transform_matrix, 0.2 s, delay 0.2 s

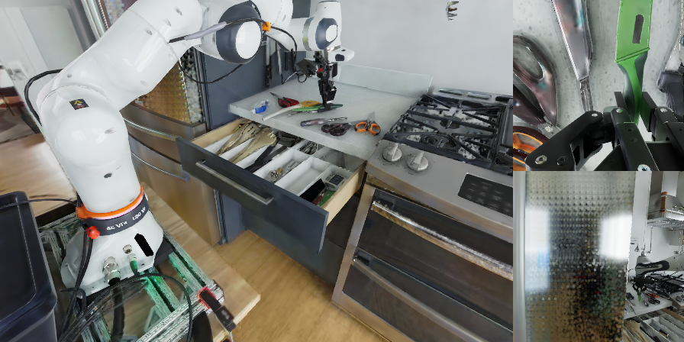R 809 -1 54, 9 -8 -99, 60 80 -1, 20. Camera -57 -517 426, 55 60 -58, 73 -69 -2
matrix: -0.796 0.599 0.091 0.809 0.593 0.801 -0.083 -0.001 -0.122 -0.012 -0.992 0.054; gripper: 0.020

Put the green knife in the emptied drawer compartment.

matrix: -0.807 0.582 0.099 0.802 0.577 0.813 -0.074 -0.001 -0.123 -0.003 -0.992 0.059; gripper: 0.000
